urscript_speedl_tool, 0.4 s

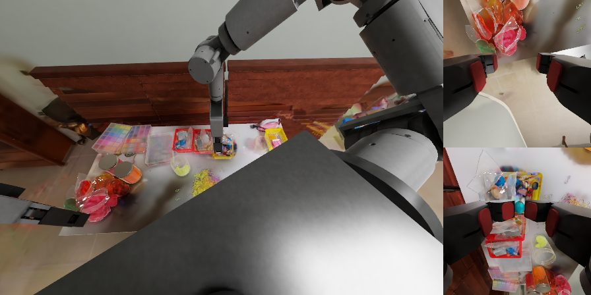R -16 632 415, 1 100 0, 0 0 -100, 3. L -511 510 54, -1 100 -1, 97 1 -23, 106. Base. Head -32 58. Camera 726, 0 85 52, 100 0 0

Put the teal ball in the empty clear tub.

speedl(in_tool([0.034, 0.000, -0.070, -0.01, 0.00, -0.02]), a=5) # right
rq_move(255) # right
speedl(in_tool([0.000, 0.000, 0.000, 0.00, 0.00, 0.00]), a=5) # left
rq_move(0) # left
set_base([0.000, 0.000, 0.005])
set_head([0.00, 0.00])
